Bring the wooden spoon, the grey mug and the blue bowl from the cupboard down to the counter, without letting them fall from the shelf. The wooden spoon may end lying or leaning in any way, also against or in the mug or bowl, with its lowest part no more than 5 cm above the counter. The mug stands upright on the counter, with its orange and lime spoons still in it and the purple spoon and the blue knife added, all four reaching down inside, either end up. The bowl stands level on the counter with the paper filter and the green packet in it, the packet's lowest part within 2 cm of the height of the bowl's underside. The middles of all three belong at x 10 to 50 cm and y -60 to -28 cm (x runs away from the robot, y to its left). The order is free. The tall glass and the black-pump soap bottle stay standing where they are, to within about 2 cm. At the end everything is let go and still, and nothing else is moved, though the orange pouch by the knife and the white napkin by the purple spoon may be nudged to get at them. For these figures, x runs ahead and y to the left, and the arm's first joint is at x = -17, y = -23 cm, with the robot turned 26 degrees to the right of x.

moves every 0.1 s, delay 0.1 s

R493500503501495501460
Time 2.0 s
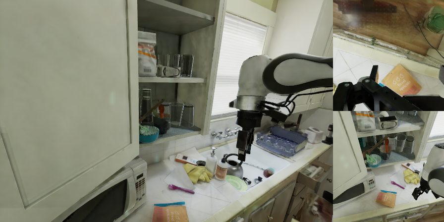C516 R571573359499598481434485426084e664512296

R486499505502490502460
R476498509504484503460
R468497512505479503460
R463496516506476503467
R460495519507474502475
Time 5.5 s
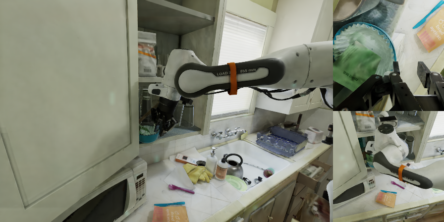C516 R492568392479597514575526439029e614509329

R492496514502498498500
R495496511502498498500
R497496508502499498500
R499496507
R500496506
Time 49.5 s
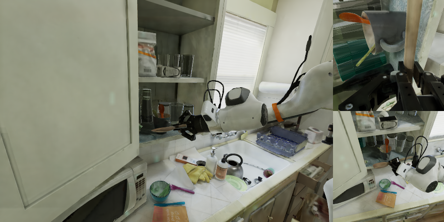C516 R511564400426540554521590462013e646505323

R522528484493495494490
R524529486492496494490
R529535487491496492490
R526527493493497494490
R527527495493497493490
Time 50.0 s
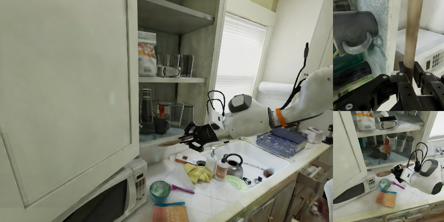C516 R518577394427551545530583453013e648505322

R527529495493498493490
R530534495492498492490
R524527497493498494490
R523529498493499493490
R523533499492499493490
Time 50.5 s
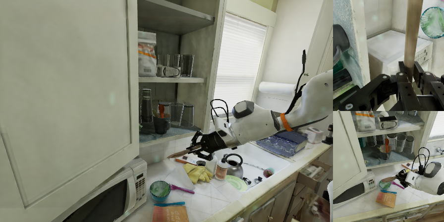C516 R529589391431562538537575446013e648505321

R526539501490500491490
R520531501492500493490
R520532503492500493490
R520534502491500492490
R524539502490501491490
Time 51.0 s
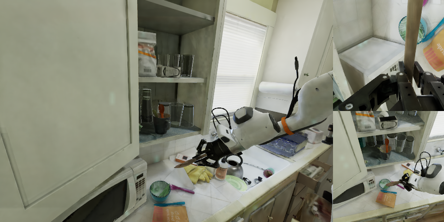C516 R536600391436570533542567438013e644505322

R519532503492501493490
R520533503491502493490
R521535502490502492490
R525540502489502491490
R519531503491502493490
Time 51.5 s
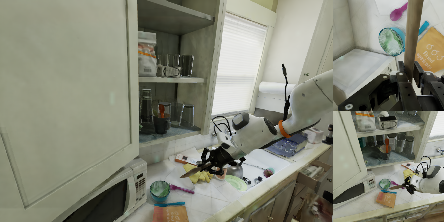C516 R544613391444578527545556431013e639505325

R519532503491502493490
R520534503490503493490
R524538503489503492490
R519530504491502493490
R520532504491503493490
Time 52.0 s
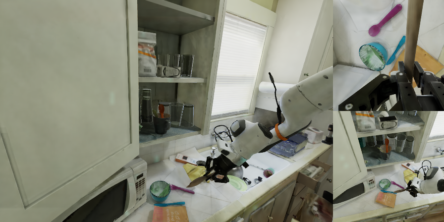C516 R554627391454586521547543423014e632506331

R520533505490503493490
R522537505489504492490
R517529506491503493490
R519531506491503493490
R520533507490503493490
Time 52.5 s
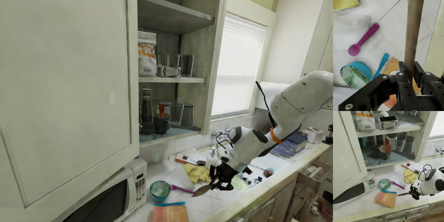C516 R561638391462591515546533418014e626507337

R524538507489504493490
R519530507491503494490
R519533506491504494490
R519534506491504494490
R520536506490504494490
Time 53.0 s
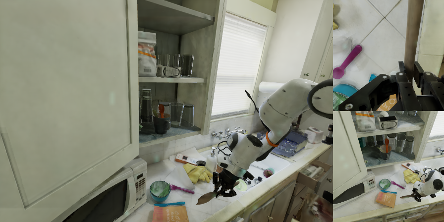C516 R569650392471595509544522413014e620511345

R516529506492503496490
R510527506493502498490
R504524505495501500490
R500522505496500501490
R498521505497500501490
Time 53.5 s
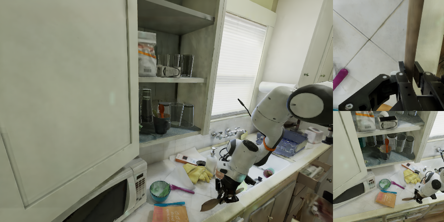C516 R575661392477597504542513410014e614516353

R498518506
R496516507
R495514508
R495513508
R496512508
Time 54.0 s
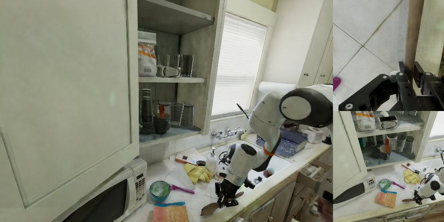C516 R575666391478598502542511410013e613518356

R496512507
R497510507
R497510507
R498509506
R498509506
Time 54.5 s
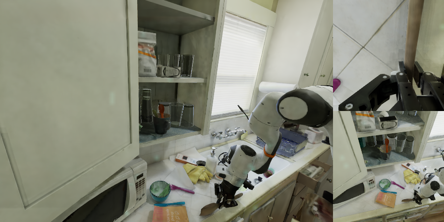C516 R575668392477597502542512410013e614519358

R498509505
R498509505500500501531
R499508504499500500531
R500506503499500500530
R499501502499499501521
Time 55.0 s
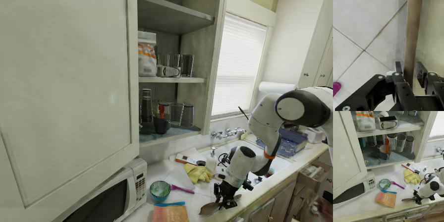C516 R575670393477597502541511410027e614520360

R497497503500499501512
R498494502
R498494500
R499494498
R500495498
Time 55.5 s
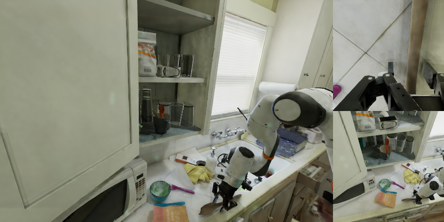C516 R574671394477597502542511410044e613521361

R500496498
R501496499
R501497499
R501497500
R502498499
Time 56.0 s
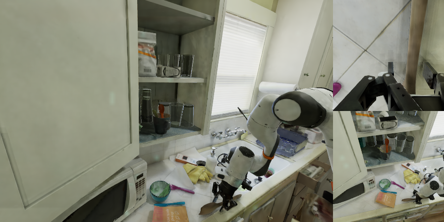C516 R574670394476597501542511410044e613521361

R502499499
R502500498
R501500497
R501500497
R501500498
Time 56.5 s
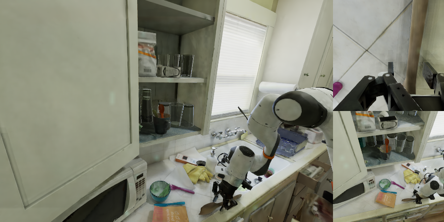C516 R574670394476597501543512410044e613521361

hold
hold
hold
hold
hold
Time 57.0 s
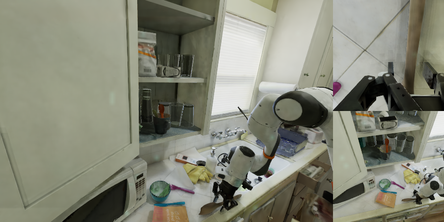C516 R575670393477597501542511410044e613521360

R500488500
R500475500
R499460500
R496451502502501502500
R492440501507503505500
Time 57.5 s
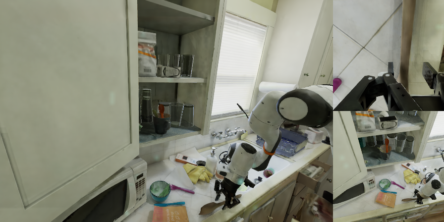C516 R576664392477597500542510410044e614518355

R489434498510505508500
R486430494514508512500
R485429492516510515500
R483434495519512517500
R482439498521513518500
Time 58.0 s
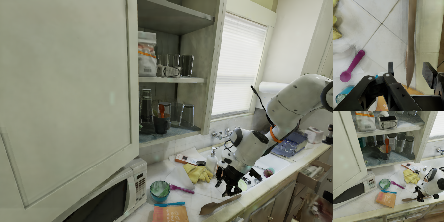C516 R572641392469594513533524409044e626508338

R478446501521514517500
R477451503521515516500
R476457508520516514500
R474462512519518513500
R470467515517520513500
